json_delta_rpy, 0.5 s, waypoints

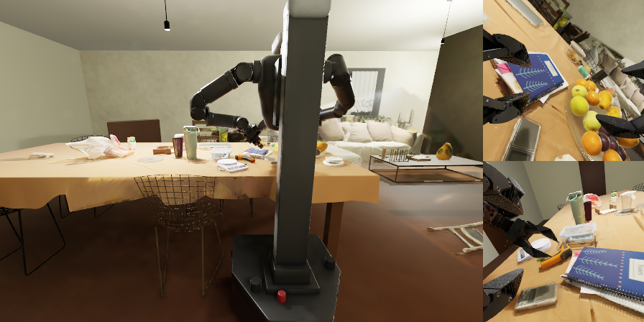R 393 -1 198, -21 87 -45, -12 -48 -87, 92. L 387 114 113, 86 -28 -42, -49 -65 -57, 46. Camera -1075 246 355, 97 -1 -24, -1 -100 0

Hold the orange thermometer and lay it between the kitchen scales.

{"right": {"position": {"x": -0.1, "y": 0.3, "z": -0.1}, "rotation": {"roll": -0.2, "pitch": 0.1, "yaw": 0.0}}, "left": {"position": {"x": -12.1, "y": 38.5, "z": 4.6}, "rotation": {"roll": -19.3, "pitch": 36.9, "yaw": 8.9}, "grip": 0.61}}
